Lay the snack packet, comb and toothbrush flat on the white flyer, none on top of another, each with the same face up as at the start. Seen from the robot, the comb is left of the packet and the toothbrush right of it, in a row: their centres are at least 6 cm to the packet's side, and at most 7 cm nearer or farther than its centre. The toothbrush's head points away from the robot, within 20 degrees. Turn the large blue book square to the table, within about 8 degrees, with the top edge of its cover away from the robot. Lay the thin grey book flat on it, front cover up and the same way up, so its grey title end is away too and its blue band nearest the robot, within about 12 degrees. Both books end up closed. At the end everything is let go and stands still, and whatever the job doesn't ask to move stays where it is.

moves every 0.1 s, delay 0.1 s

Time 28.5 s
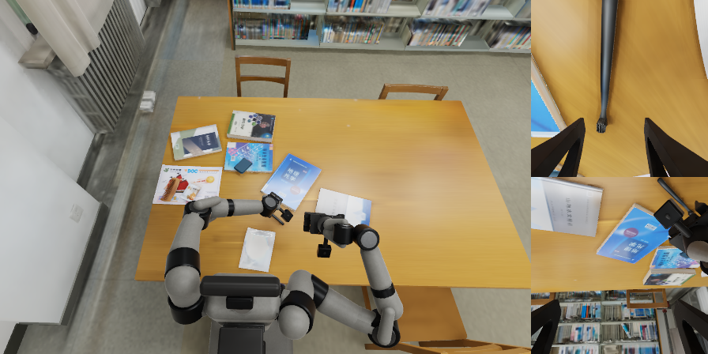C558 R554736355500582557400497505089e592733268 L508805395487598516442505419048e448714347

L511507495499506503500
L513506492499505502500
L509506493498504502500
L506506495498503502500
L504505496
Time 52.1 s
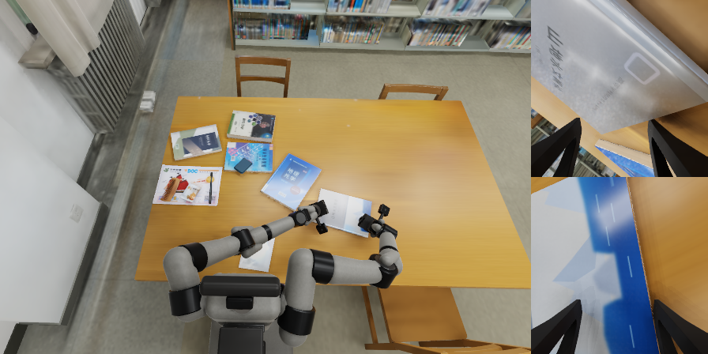C558 R627817386499582557585531457056e593718305 L573814402542576549417554488054e482742334

R481499488500501503500 L506490492501508498500e487511500
R479499483500501503500 L505492491501509497500
R477499479500501503500 L505493488501510497500
R475499477501501503500 L505492488501511497500
R476498477501502503500 L506491487501512497500
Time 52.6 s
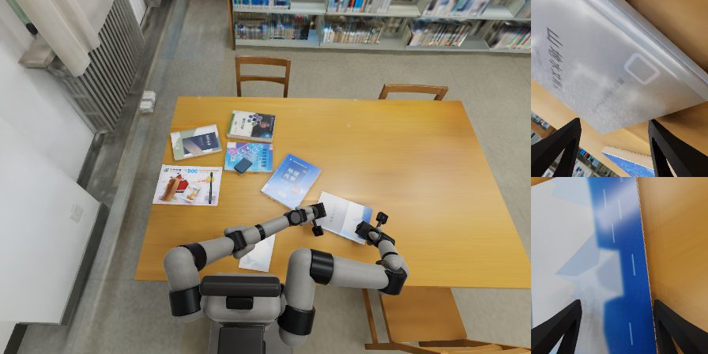C558 R622816375501583556583531454056e595710299 L571814399547577544415553498055e475746335

R476497477500502503500 L506491486500513496500
R476497477500502503500 L506492485500513496500
R476497477501502503500 L506492486500513496500
R477497478501502502500 L506492485500513496500
R476498478500502503500 L506492485500512497500
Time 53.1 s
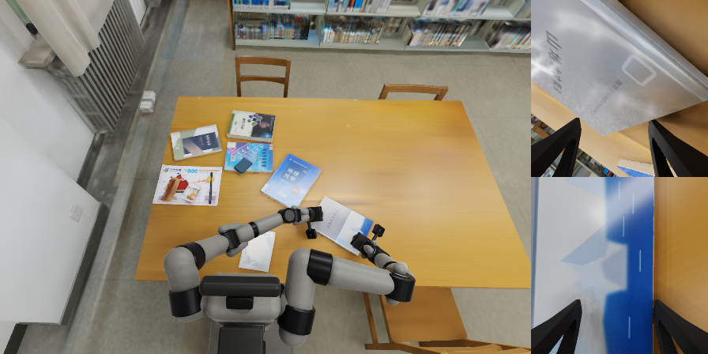C558 R615816361503583556581531450056e595702293 L569814393554577534416553514055e470746337

R476498478499502503500 L507493485500512497500
R476498477499502504500 L508492484500513496500
R476498478498502504500 L507493484500513496500
R475498480498504504500 L506493484500512497500
R475498481498507504500 L506493484500512497500
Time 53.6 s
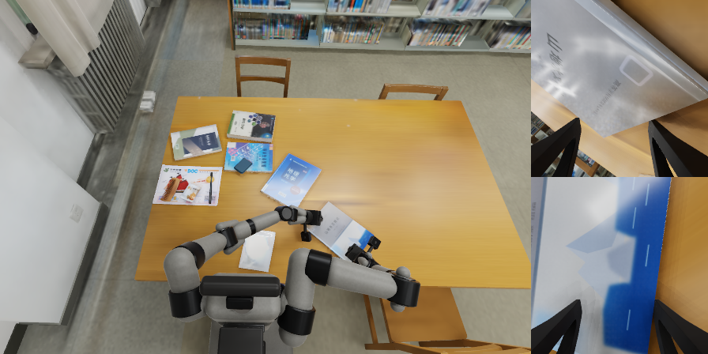C558 R607816347504585553578531445056e594696288 L569814387560577523421554529055e468744338

R476498481498508505500 L507493483500513497500
R476498482498508505500 L508494483500513497500
R478498483499509503500 L508494483500512498500
R479499483500509502500 L509494482499512498500
R481499486501508502500 L509494484499511497500
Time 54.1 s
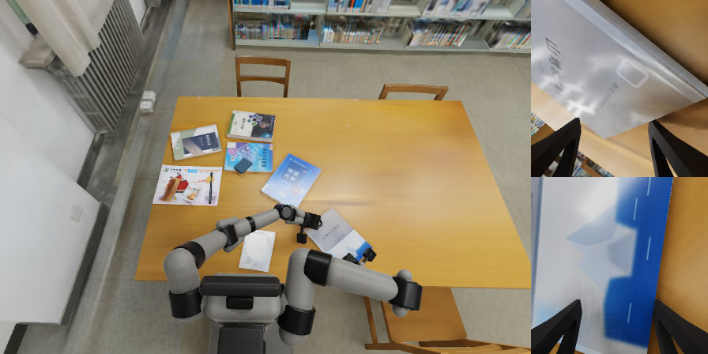C558 R599816336509587549568531433056e593692286 L568815382563577512427553543055e468741340

R482499489500506502500 L509493485499509497500
R485499492500505502500 L509494487499507497500
R487499495501504502500 L509493488499506497500
R490500498501502502500 L508494491499505497500
R492501499 L507494494499503497500
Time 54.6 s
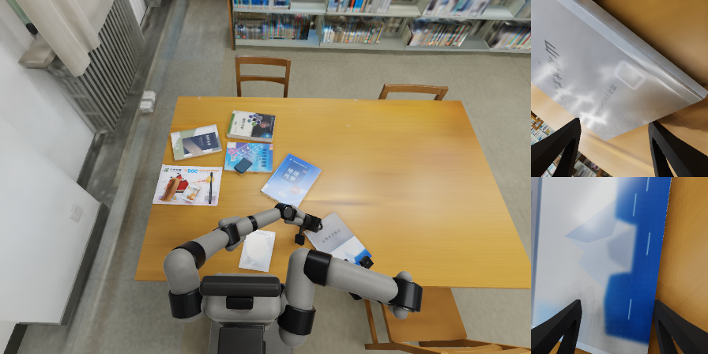C558 R595816330513586548561531427056e593692284 L568815378564577506432553550055e470740340

R494502495 L505495497499502498500
R495503491 L503496500499502498500
R498501489 L502494504499502497500
R502499487 L500493508
R503478490 L499473507
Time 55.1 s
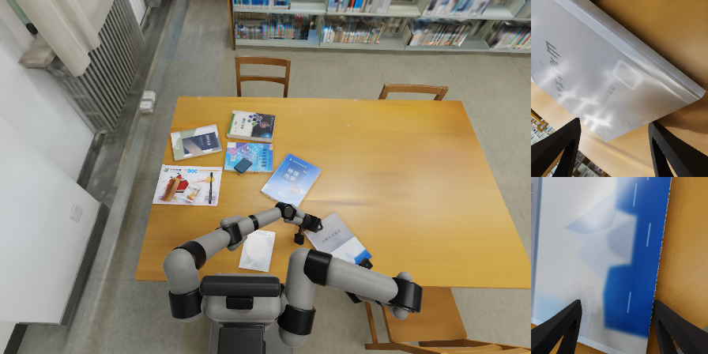C558 R594816328512586550561534428056e592691284 L568815379565576503434555551055e471738340

R500458494498500501500 L498454505501500500500
R500468499 L497467505
R505487500 L495491506
R501500496 L493506504
R499501496 L496504503
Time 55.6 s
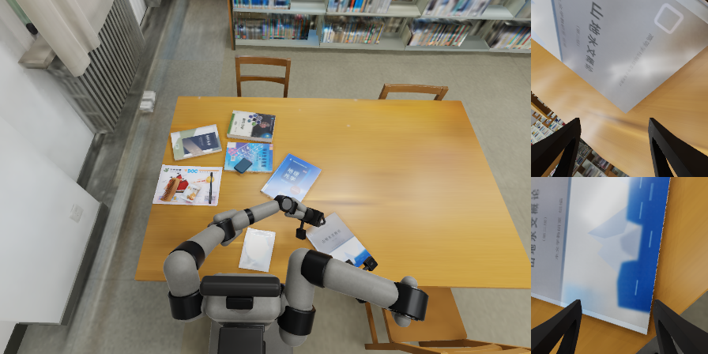C558 R594805327510586551561535429056e589681279 L569802380566575503435556551055e466735343

R499501496
R500501496
R500501497
hold
hold
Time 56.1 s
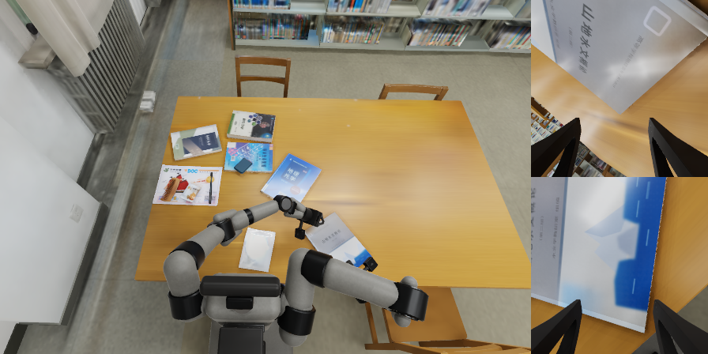C558 R594805326511586550561534428056e589681279 L568803380565576503434555551055e465735343

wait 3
L489499510500497499500
L478499520501494499500
L470500528501491499500
L477500523501493500500
L479499520501493500500
L477498522501492499500
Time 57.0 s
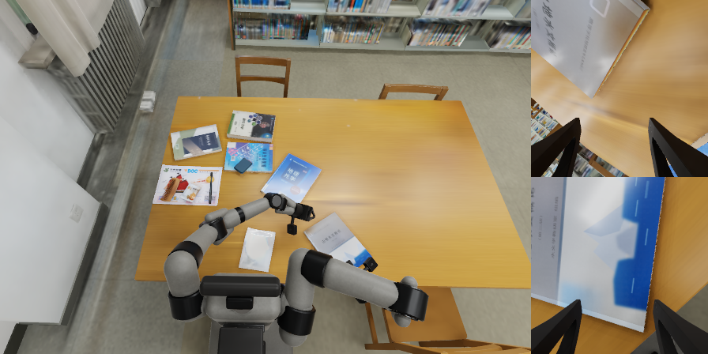C558 R594805326511586549561534428056e589681279 L558804388565575509430555546055e458736344

L472498528502491499500
L477501521501494501500
L478500519501494500495
L478496522501493498495
L472497527501491499500
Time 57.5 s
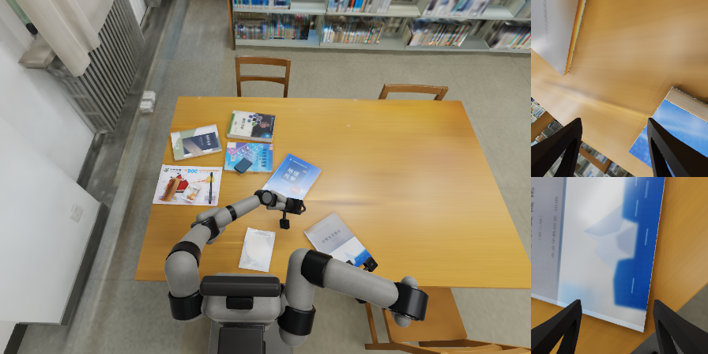C558 R594805326511586549561534428056e589681279 L547804398565574517426555539052e451736344

L479499520501494500500
L481499518501494499500
L478497521501493498500
L471498526501492498500
L477500520500494499500
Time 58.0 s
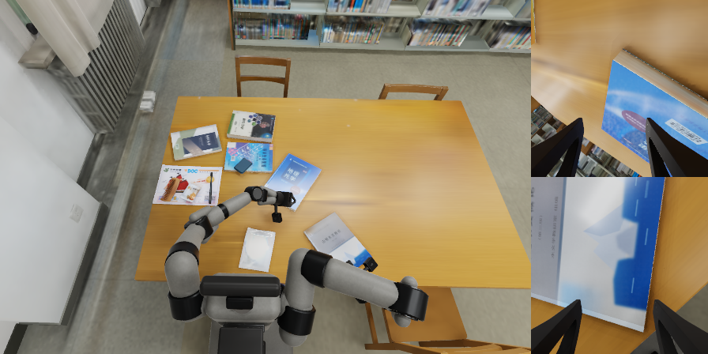C558 R594805326511586549561534428056e589681279 L535805408563574525423555531051e445736344

L479499520501494499495
L477497522502493499495
L473496526502492499500
L477498520501494500500e497493502
L479498519501494499500
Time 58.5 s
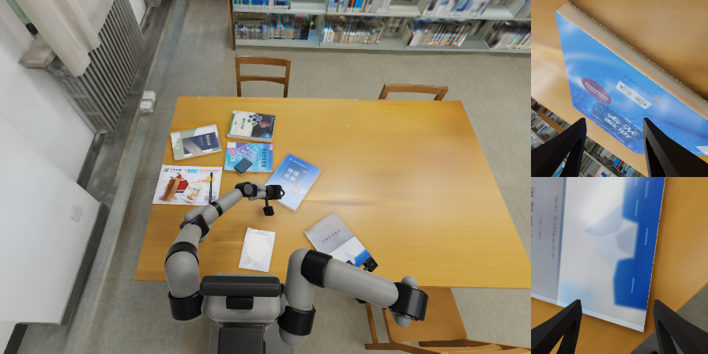C558 R594805326511586549561534428056e589681279 L523806418559574532419555523046e442735345

L478496522501493498500
L475497524501493499500
L481497519502494499500
L487497515502496499500
L490496513501496498500
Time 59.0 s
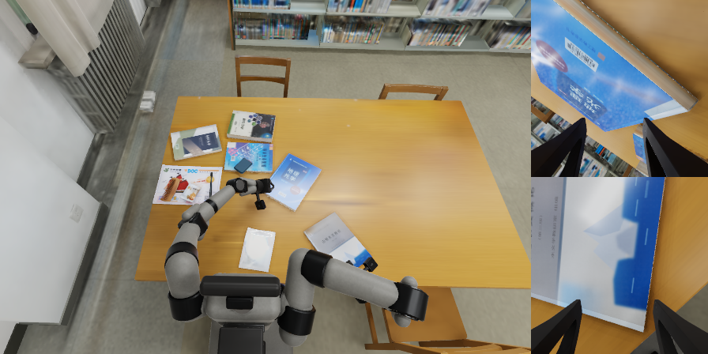C558 R594805326511586549561534428056e589681279 L511806427556573539418555515046e441733345

L489498512501496499500
L491497510
L493496510501498499500
L497495508
L500496505501499499500
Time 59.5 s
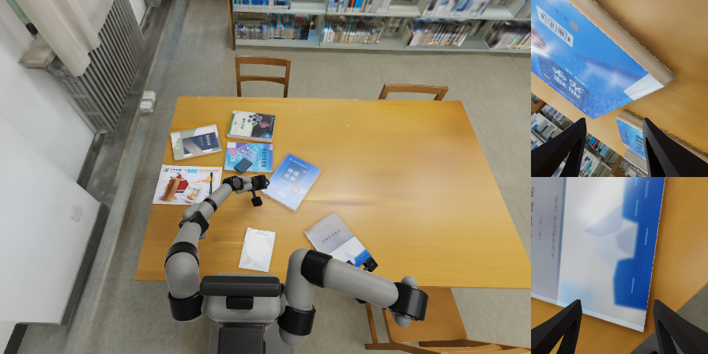C558 R594805326511586549561534428056e589681279 L506806432554573543417555510046e442732346

L499496505
L497497505500499499500
L497497506
L499496505501499499500
L502495503
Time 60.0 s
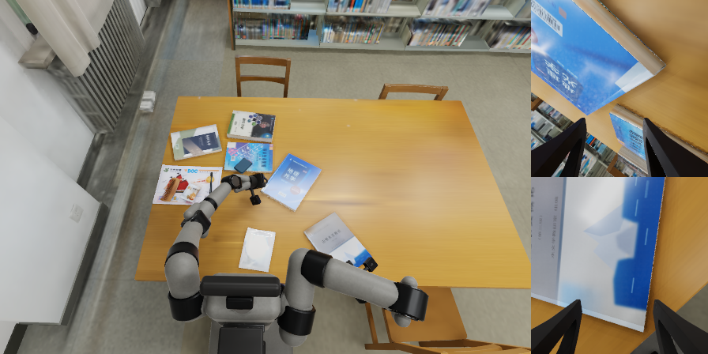C558 R594805326511586549561534428056e589681279 L504807434553573543417555509046e444731347

L502496502
L500498502
L500498502
L500498502
L500499502
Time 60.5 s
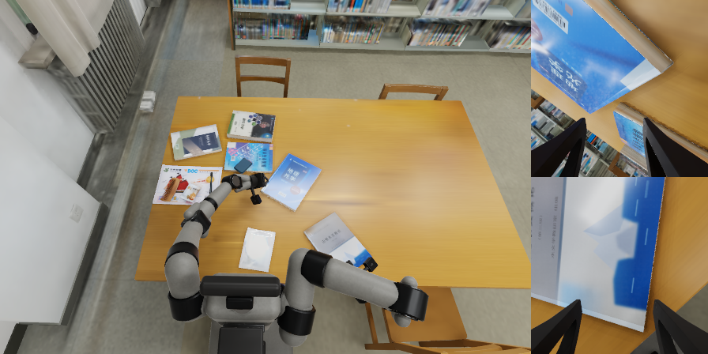C558 R594805326511586549561534428056e589681279 L505806435554572544418556509046e445731347

hold
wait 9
L503511501
L507523502499500500500
L513523496
L519523487497502497500
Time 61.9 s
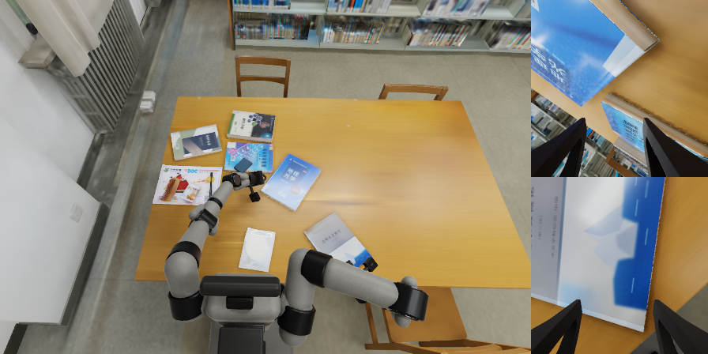C558 R594805326511586549561534428056e589681279 L502809439551572547416554509046e450732347

L515514488498501498500
L510507490
L507501493e486508494
L507500492e478514491
L512503484
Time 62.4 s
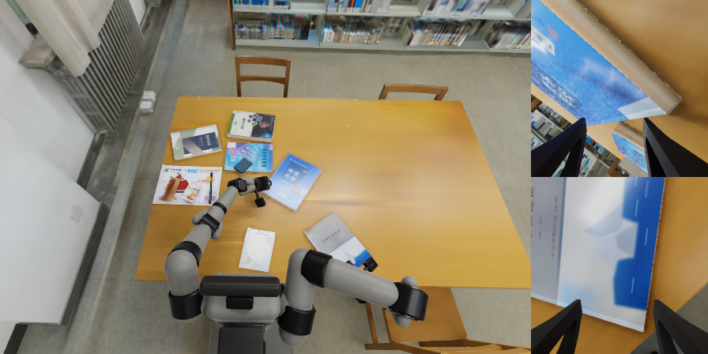C558 R594805326511586549561534428056e589681279 L510812435553572545418556509046e451738345

L513507479
L517508476
L520509474
L514509480
L515509481
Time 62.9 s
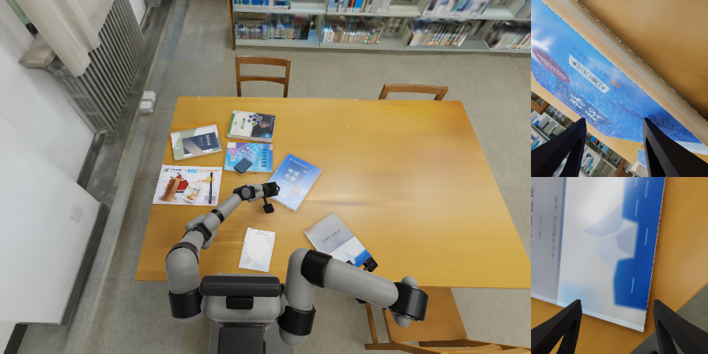C558 R594805326511586549561534428056e589681279 L520811426554571546418556510046e443745341

L520508479
L530508473
L533507473497501499500
L523507480497501499500
L524507481
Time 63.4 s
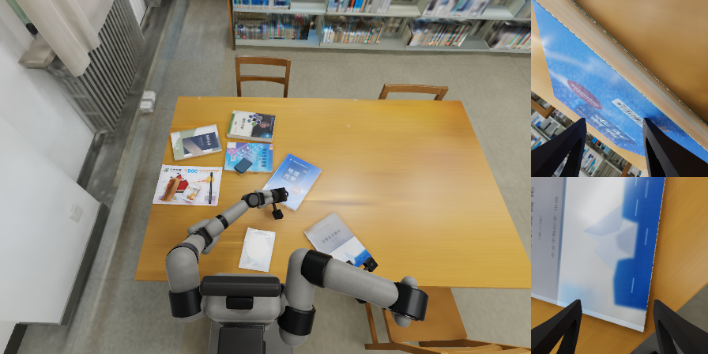C558 R594805326511586549561534428056e589681279 L531812418554571546418556509046e445749338

L528506481499501501500
L531506480498499501500e515504497
L530506481498496500500e515505496
L519506488498494500500
L514506490498496500500
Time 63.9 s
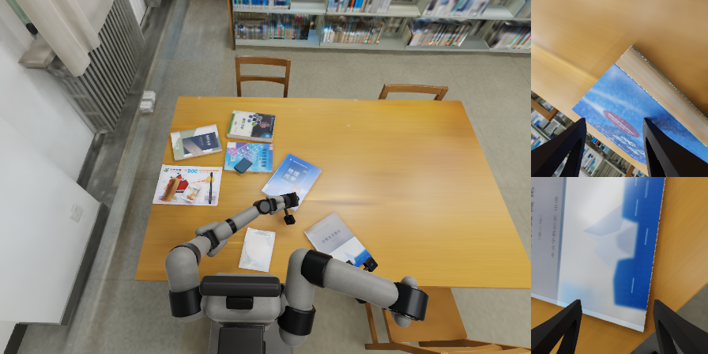C558 R594805326511586549561534428056e589681279 L543812413551571548417556506046e450751337

L508506492
L504506493
L493503496
L486500497
L487485497
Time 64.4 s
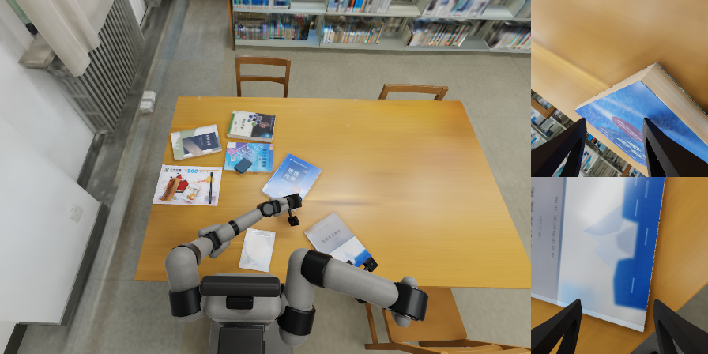C558 R594805326511586549561534428056e589681279 L545811411551571549418557503046e452752336

L491473497
L497479498
L500494497
L499505496
L498507495
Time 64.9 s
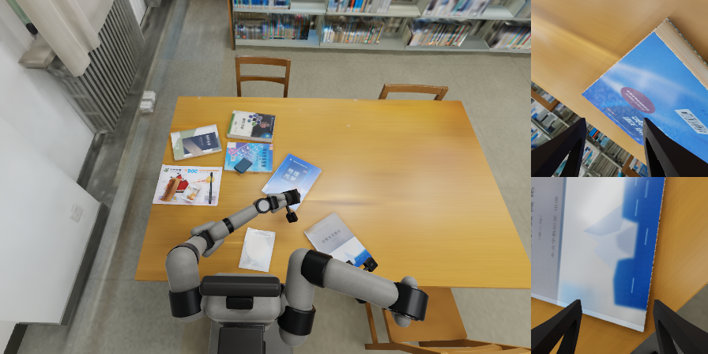C558 R594805326511586549561534428056e589681279 L543802412551570550418557504046e446751337

L499506495
L499505495
L500504496
L500503497
L500501498
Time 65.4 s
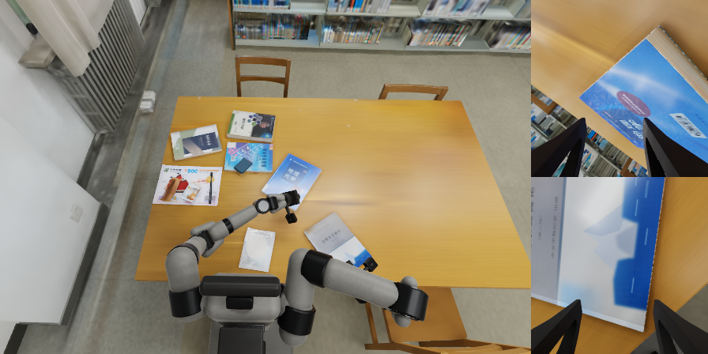C558 R594805326511586549561534428056e589681279 L542803411550571549417556503046e446751336

hold
hold
hold
hold
R502499510502492500500 L506499488499496501500
R504498519503484500500 L512499476499493501500
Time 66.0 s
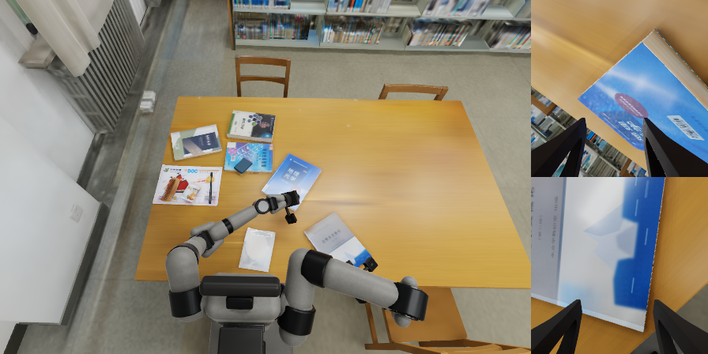C558 R594805326510586549562534429056e589681279 L542804410549572549417555502046e446752336

R508496526504481499500 L516499469498492500500
R505497523503481500500 L515497472498492500500
R503497522503481500500 L514495475499492501500
R505496523503481500500 L514495474500492501500
R503497523503481501500 L515494473500492500500
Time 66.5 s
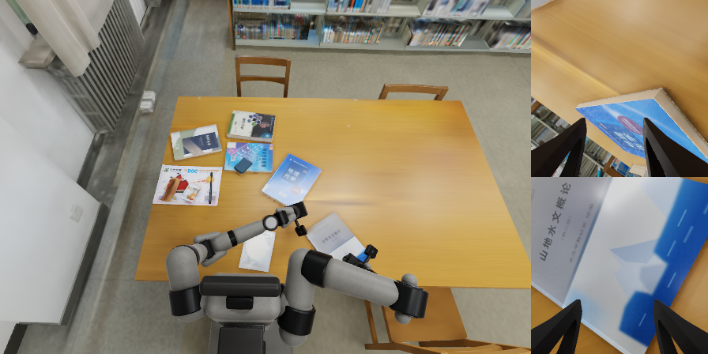C558 R597804336494585553581535453056e590682281 L549804395540575552416553489046e447758330

R504498522503482500500 L514494474499492500500
R503498521502482500500 L514495474499492500500e512505494
R503498521502481501500 L515494474499492500500e514504494
R503498521503481501500 L514495475499492501500
R504498520502481500500 L514496475499492501500
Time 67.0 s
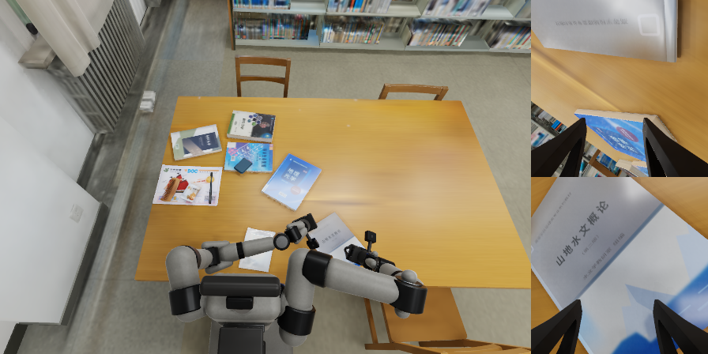C558 R600803347477583551592536484056e592685284 L555802380532577555417551476046e453762325

R502499520502481501500 L514497473499492501500
R503499520502482501500 L514496474499492500500
R503500519502482501500 L515494475499492500500
R502499519502481501500 L515495474499491500500
R502499519502481501500 L515495473499491500500
